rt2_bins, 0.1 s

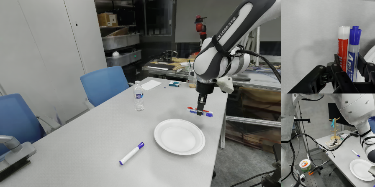R 491 -281 81, 3 0 -100, -8 100 0, 35. Camera 422 323 469, 52 -73 -44, -83 -55 -7

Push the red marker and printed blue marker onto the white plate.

0 133 135 128 128 128 136 254
